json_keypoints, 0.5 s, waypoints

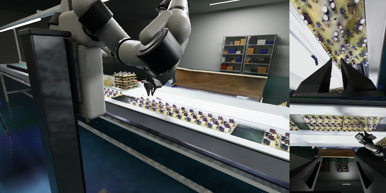R 274 -245 313, 54 1 -84, -2 100 0, 89. L 425 -10 55, 5 6 -100, -90 43 -2, 23. Camera -376 -634 334, 74 62 -28, 64 -77 0
{"right": {"points": [209.1, -245.5, 413.2, 275.3, -299.4, 312.7, 273.5, -190.1, 312.4]}, "left": {"points": [418.5, -17.2, 174.9, 405.7, -0.7, 54.8, 444.1, -19.1, 55.7]}}

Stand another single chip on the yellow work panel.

{"left": {"points": [416.3, 41.8, 212.8, 387.5, 47.7, 92.7, 445.8, 35.0, 92.9]}}
